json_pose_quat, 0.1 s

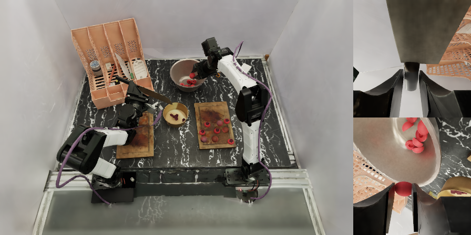R 490 -95 163, 43 19 -88, -84 -29 -47, 26. L 379 209 230, 99 -16 4, 9 31 -95, 22. Camera -203 23 971, 48 -1 -88, -4 -100 -1
{"right": {"position": [0.490, -0.095, 0.163], "rotation": [0.206, -0.793, 0.560, -0.126], "gripper": 0.026}, "left": {"position": [0.379, 0.209, 0.230], "rotation": [0.551, -0.358, 0.591, -0.467], "gripper": 0.022}}

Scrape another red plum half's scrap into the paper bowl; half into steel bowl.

{"right": {"position": [0.516, -0.102, 0.159], "rotation": [0.234, -0.798, 0.536, -0.146], "gripper": 0.023}, "left": {"position": [0.379, 0.208, 0.230], "gripper": 0.000}}
